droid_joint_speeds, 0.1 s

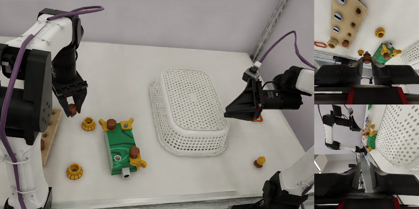R joints -16 88 57 -66 -75 -21, 240 -202 188, 23 94 -26, 18 -30 -94, 31. L joints -11 100 87 -75 -1 -37, 287 231 131, 2 0 -100, 44 -90 1, 26. Camera -249 190 731, 66 -24 -71, -15 -97 19

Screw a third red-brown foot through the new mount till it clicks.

[0.00, 0.00, 0.00, 0.00, 0.00, 0.00, 0.66, -0.58, 0.21, 0.56, -0.12, -0.03, -1.49, 0.99]
